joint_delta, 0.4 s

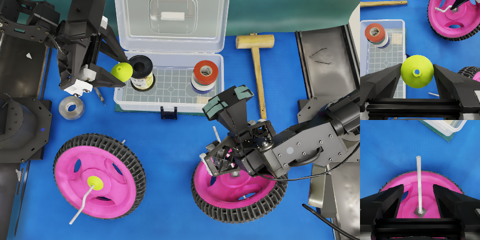R joints 29 0 12 -27 79 95, -93 -119 201, 38 20 -90, 50 -87 2, 41. L joints 5 -23 16 -8 53 12, 10 92 338, -6 -69 -72, -100 9 0, 42. Camera -266 -23 805, 35 1 -93, 0 -100 -1

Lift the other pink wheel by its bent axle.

R507486508525494482499 L500500500500500500493
